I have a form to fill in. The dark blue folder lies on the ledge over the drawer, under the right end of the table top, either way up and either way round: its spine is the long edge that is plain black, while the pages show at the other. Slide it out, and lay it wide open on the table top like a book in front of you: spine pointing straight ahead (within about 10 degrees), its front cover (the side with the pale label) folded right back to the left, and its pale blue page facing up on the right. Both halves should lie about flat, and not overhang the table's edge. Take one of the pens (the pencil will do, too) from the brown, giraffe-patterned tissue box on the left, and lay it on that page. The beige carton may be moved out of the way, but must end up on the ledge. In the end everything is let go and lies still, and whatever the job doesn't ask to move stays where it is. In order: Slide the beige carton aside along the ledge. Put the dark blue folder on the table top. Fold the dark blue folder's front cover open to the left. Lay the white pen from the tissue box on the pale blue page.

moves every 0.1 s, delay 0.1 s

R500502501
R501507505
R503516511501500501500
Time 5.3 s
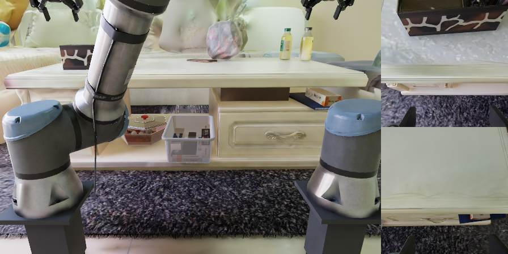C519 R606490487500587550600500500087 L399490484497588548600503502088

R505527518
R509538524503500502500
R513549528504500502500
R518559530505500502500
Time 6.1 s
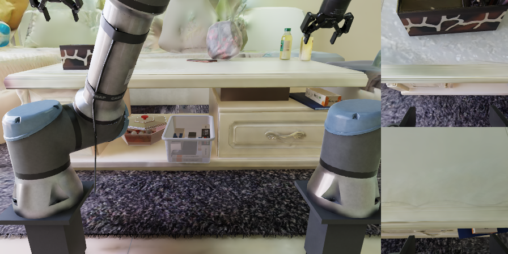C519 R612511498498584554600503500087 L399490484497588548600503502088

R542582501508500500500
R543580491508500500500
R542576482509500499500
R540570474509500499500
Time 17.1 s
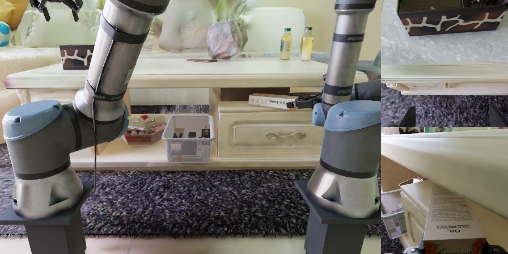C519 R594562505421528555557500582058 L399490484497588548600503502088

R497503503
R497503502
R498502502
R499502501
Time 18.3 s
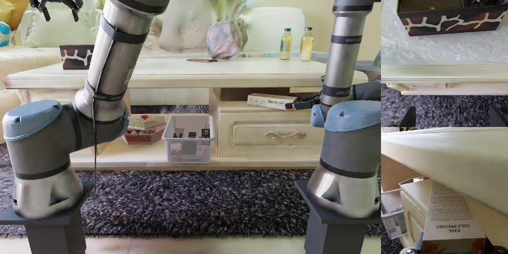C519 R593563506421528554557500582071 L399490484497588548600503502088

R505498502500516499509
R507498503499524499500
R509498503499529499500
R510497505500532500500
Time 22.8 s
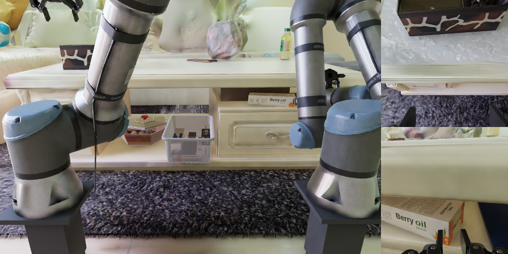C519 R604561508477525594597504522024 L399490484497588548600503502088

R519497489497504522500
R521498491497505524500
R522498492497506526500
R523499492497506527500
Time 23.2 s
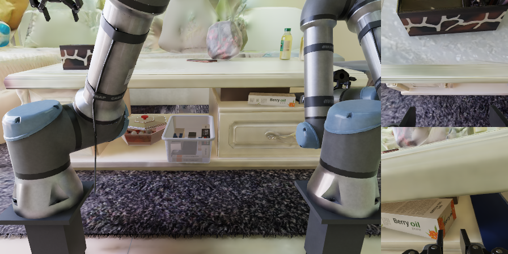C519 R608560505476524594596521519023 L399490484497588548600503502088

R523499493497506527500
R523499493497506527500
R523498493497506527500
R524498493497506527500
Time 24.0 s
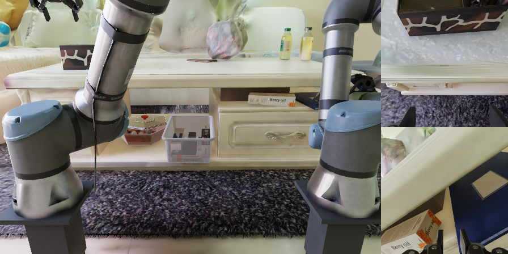C519 R620559501476518595578562508023 L399490484497588548600503502088

R523502495498507528500
R523504496499506528500
R523505497499506528500
R523507497500506528500
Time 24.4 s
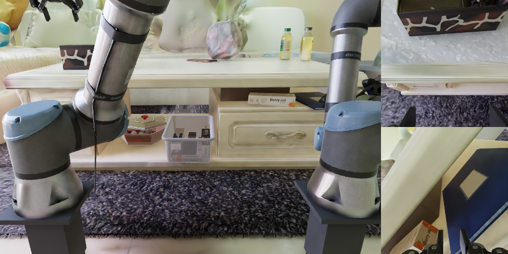C519 R625560500477515596561579502023 L399490484497588548600503502088

R518506498500505522500
R516506499500505521500
R515506499500504519500
R514506500500504518500
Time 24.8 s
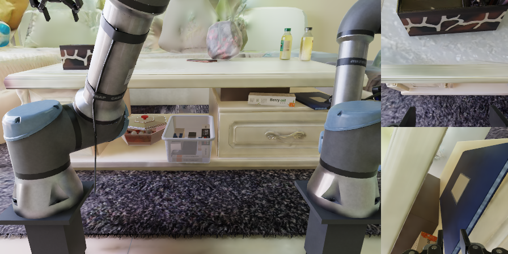C519 R630561499479511597544590499023 L399490484497588548600503502088

R514506500501504518500
R514505500501504517500
R513505500501504516500
R512505500501504514500
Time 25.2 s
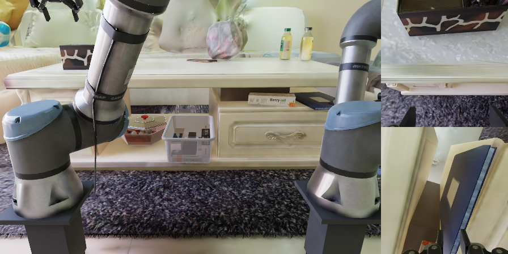C519 R633563499481508598529596498023 L399490484497588548600503502088

R510505501501503513500
R509505501501503511500
R509504501501503510500
R508504502501503509500
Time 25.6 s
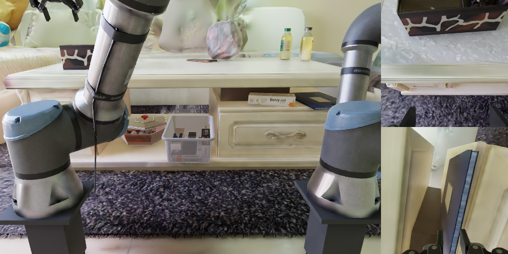C519 R635564499483506598518598498023 L399490484497588548600503502088

R508504502501503508500
R507504502501502507500
R506503501501502505500
R505503501501502505500
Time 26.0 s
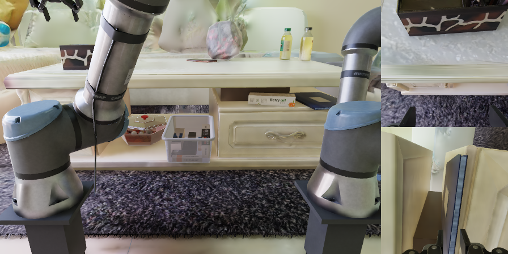C519 R637565500485504599511599498023 L399490484497588548600503502088

R505502501501502504500
R505502502501502504500
R504502502501501504500
R504502502501501504500
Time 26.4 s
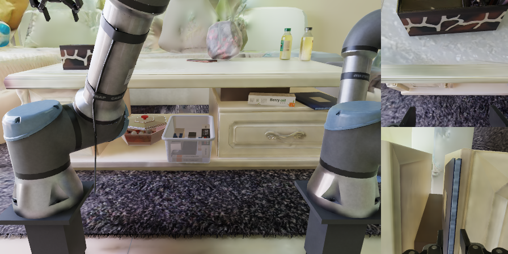C519 R638566500486503599507600498023 L399490484497588548600503502088

R504502502501501503500
R504503502501501503500
R504503502501502503500
R504503502501502503500
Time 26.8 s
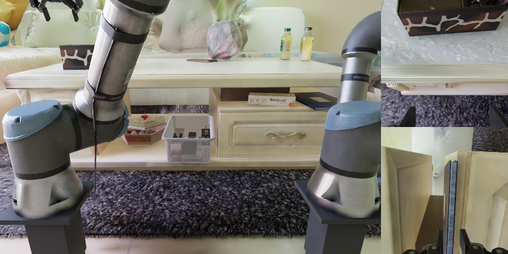C519 R639566500487502599504600499023 L399490484497588548600503502088

R504502502501502504500
R503502502501501504500
R503502502501501503500
R502502501
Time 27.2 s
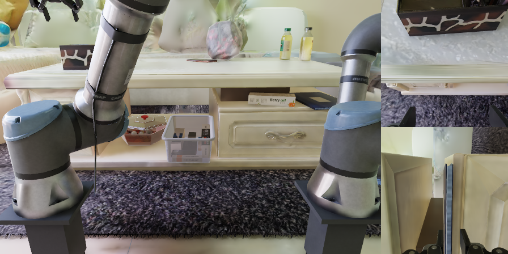C519 R640567500488501599501600499023 L399490484497588548600503502088

R502501501
hold
hold
hold
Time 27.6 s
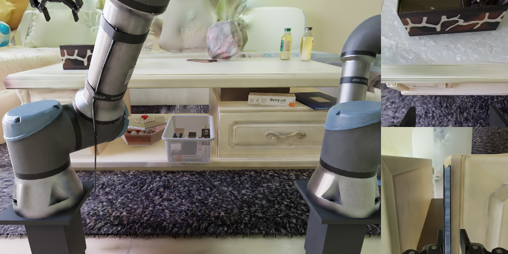C519 R640567501489500599500600500023 L399490484497588548600503502088

hold
R500499504
R500499506
R499499509
R498498510
R498498510
R498498509
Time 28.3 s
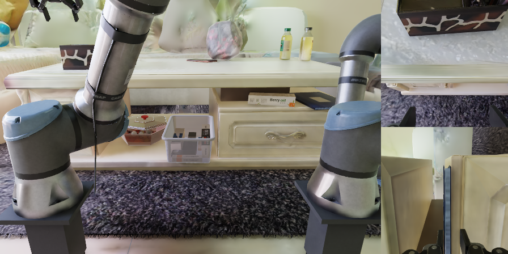C519 R640567503489500599500600500023 L399490484497588548600503502088

R498498509
R499498508
R499498508
R499498507
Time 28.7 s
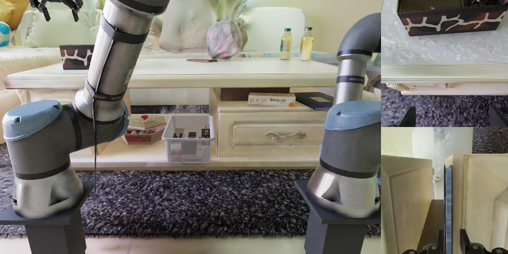C519 R640567504489500599500600500023 L399490484497588548600503502088

R499498506
R499498505
R499498505
R499498505
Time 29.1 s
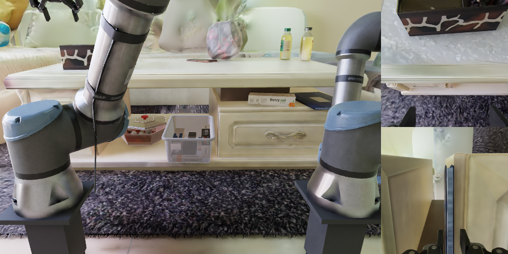C519 R640566506489500599500600500023 L399490484497588548600503502088

R499499505
R498499505
R498499504
R498499504
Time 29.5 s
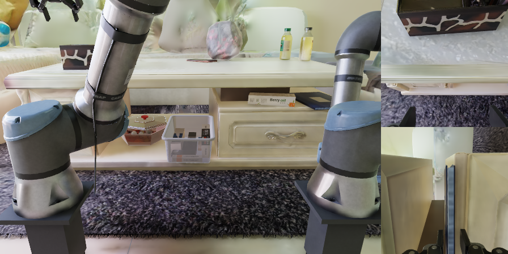C519 R640566507489500599500600500023 L399490484497588548600503502088

R499498504
R499498504
R499498505
R499498504
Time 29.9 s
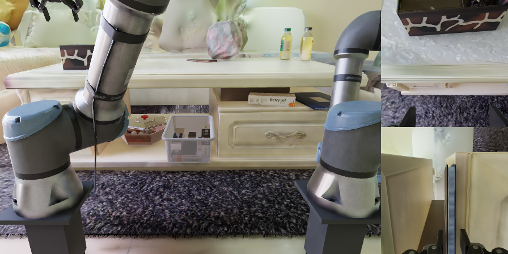C519 R639566508489500599500600500023 L399490484497588548600503502088

R499499503
R499499502
hold
hold
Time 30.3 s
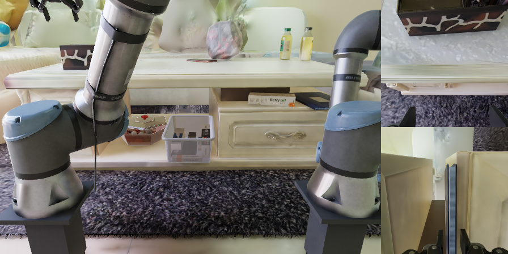C519 R639566508489500599500600500023 L399490484497588548600503502088

hold
R499499500500500500477
R500499500500500500476
R500499500500500500476
hold
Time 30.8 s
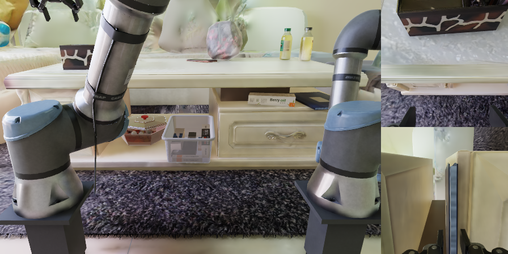C519 R639566509489500599500600500017 L399490484497588548600503502088

R500500500500500500490
R500500499500500500490
R505487481494498499490
R510473463488496498490
R515460446483494497490
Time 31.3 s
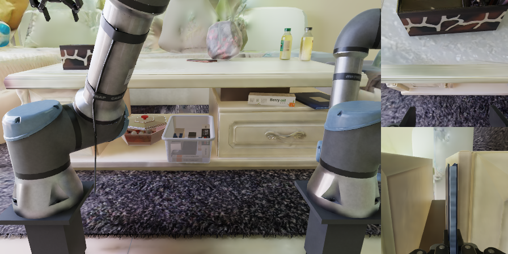C519 R640565508488501599500600499010 L399490484497588548600503502088

R517451434479493497490
R516447426477494497490
R510459440482495498490
R508458438482496498490
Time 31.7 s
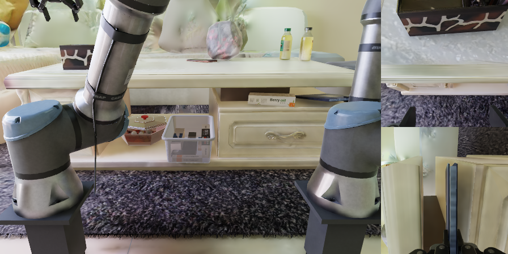C519 R644554494484518597504598482010 L399490484497588548600503502088

R506459441482497497490
R504466450485497498490
R504464450484498497490
R501470458487498498490
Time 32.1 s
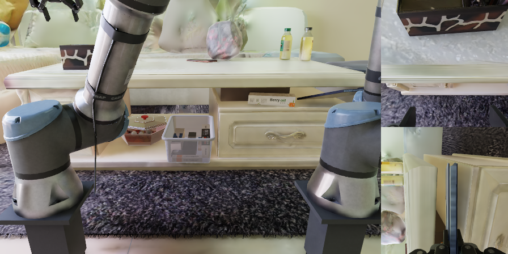C519 R647544481482533593507595468010 L399490484497588548600503502088

R501466458485499497490
R499470463487499497490
R500464460484499496490
R500468465486499497490
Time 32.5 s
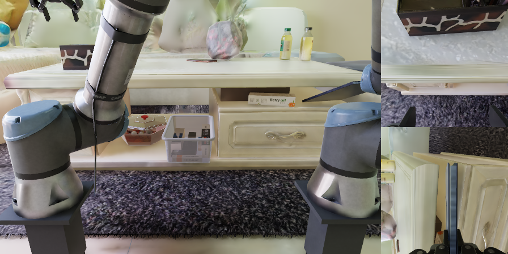C519 R647537471482544588509590457010 L399490484497588548600503502088

R499458460483499496490
R498447455480500496490
R497434454480500496490
R497424455481500496490
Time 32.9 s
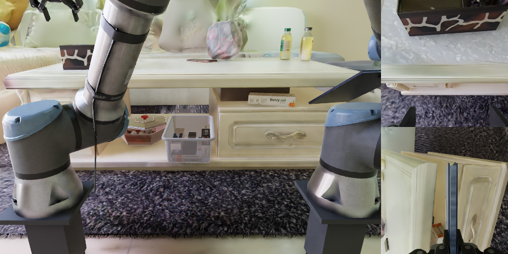C519 R648527462483557581512582445010 L399490484497588548600503502088

R496439465487500497490
R496433471491500498490
R496428477495500498490
R493421486
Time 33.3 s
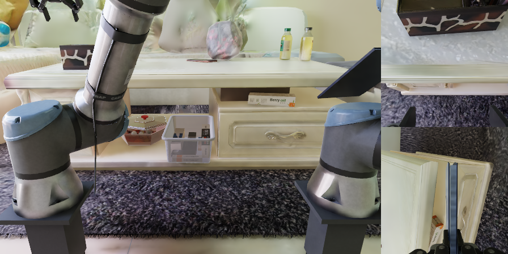C519 R647509452485567573515574434010 L399490484497588548600503502088

R489416492500501500490
R480418503502501500490
R472421513504502501490
R461427525506503501490
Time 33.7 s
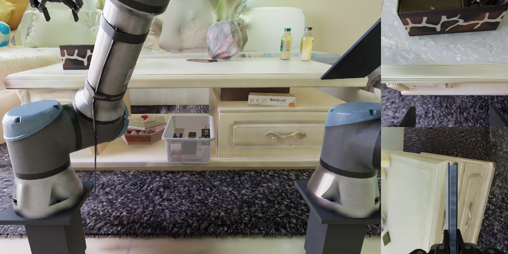C519 R644490451485567573514574434010 L399490484497588548600503502088

R453432535507503502490
R446436543509504502490
R457452535507503502490
R454453537508503502490
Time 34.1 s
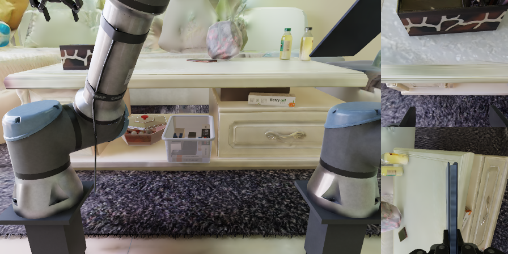C519 R634477458486564576512577437010 L399490484497588548600503502088

R452452539509504502490
R447448544509504502490
R457457535508503502490
R470468525506502502490
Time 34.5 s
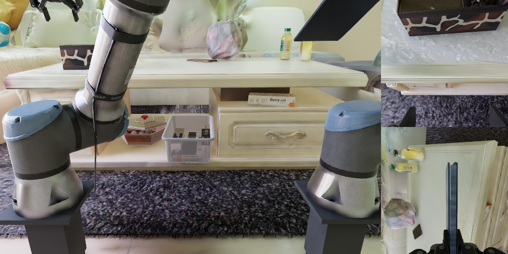C519 R623466468488559579510580441010 L399490484497588548600503502088

R483480514504501502490
R492488507
R496493503
R498495501
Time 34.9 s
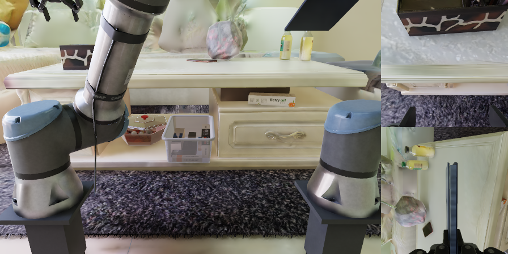C519 R617461472488556582508583444010 L399490484497588548600503502088

R499497501
hold
hold
hold
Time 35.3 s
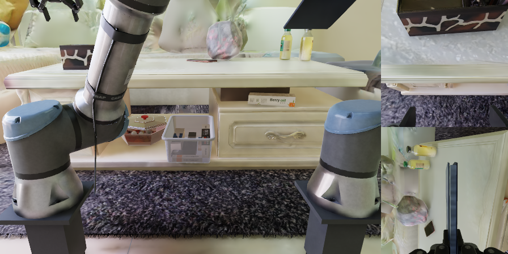C519 R616459472488556582507583445010 L399490484497588548600503502088

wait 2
R500502502
R500504511501500499490
R499508524501501498490
R497514540502501497490
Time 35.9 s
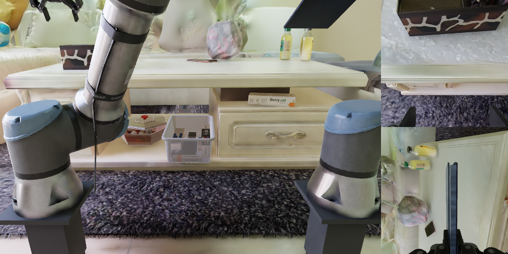C519 R617459474488555583508583445010 L399490484497588548600503502088

R493520556502502497490
R487526569503502497490
R480533581504503496490
R471539588505503496490
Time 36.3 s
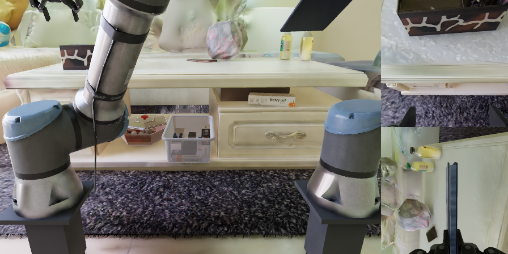C519 R615463485491554584509584447010 L399490484497588548600503502088

R461545592506503496490
R451551592507503496490
R441555587508504497490
R432559580509504498490
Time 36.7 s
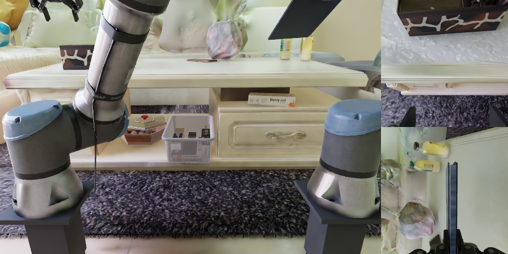C519 R607473507494550586511586451010 L399490484497588548600503502088

R425562569510504499490
R421564556511504500490
R419564543512504501490
R420563529512504502490
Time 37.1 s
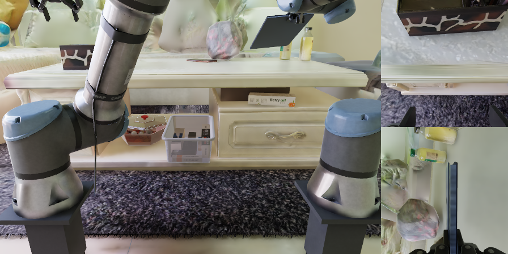C519 R587489527498542591510591459010 L399490484497588548600503502088

R423560516512503502490
R429557504512503503490
R436553494511503504490
R444548487511503505490
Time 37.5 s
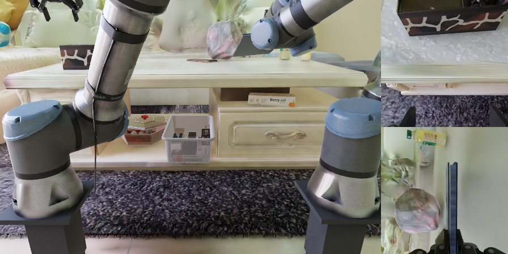C519 R571502531500533594508594467010 L399490484497588548600503502088

R453542482510502505490
R462535480509502505490
R470529480507502504490
R478523483506501504490
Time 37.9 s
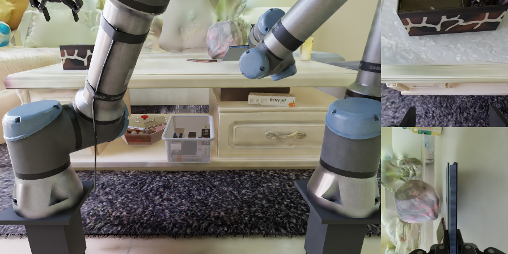C519 R558513527501524597503597476010 L399490484497588548600503502088

R485516487504501503490
R491510491503501502490
R495506494
R497503496
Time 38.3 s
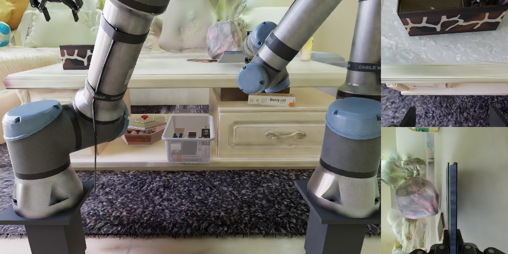C519 R554516524501521598500598479010 L399490484497588548600503502088

R499502498
R499501499
hold
R500502499494500500540 L500500500500500500460
